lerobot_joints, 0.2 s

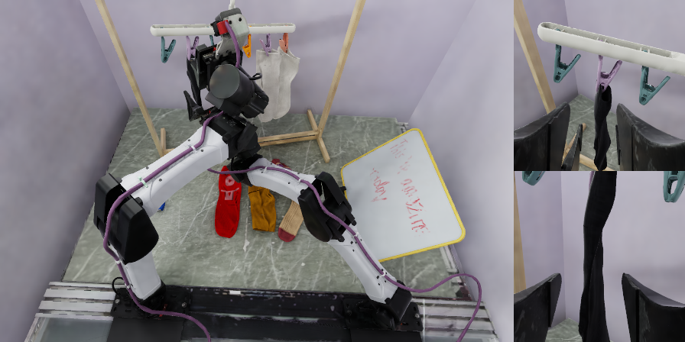R joints 50 147 122 62 10 -8, 473 211 335, 63 49 60, 61 -79 1, 62. L joints -40 102 99 42 -75 39, 424 174 463, 77 62 15, 63 -78 -2, 47. Camera -126 46 831, 57 0 -82, 4 -100 3
{"right_j1.pos": 50.2, "right_j2.pos": 146.7, "right_j3.pos": 121.9, "right_j4.pos": 62.5, "right_j5.pos": 9.9, "right_j6.pos": -7.9, "right_grip.pos": 71, "left_j1.pos": -40.1, "left_j2.pos": 101.8, "left_j3.pos": 98.9, "left_j4.pos": 41.7, "left_j5.pos": -75.5, "left_j6.pos": 39.5, "left_grip.pos": 53}

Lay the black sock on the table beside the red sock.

{"right_j1.pos": 49.8, "right_j2.pos": 147.3, "right_j3.pos": 123.8, "right_j4.pos": 60.4, "right_j5.pos": 10.6, "right_j6.pos": -7.9, "right_grip.pos": 70, "left_j1.pos": -40.1, "left_j2.pos": 101.8, "left_j3.pos": 98.9, "left_j4.pos": 41.7, "left_j5.pos": -75.5, "left_j6.pos": 39.5, "left_grip.pos": 54}
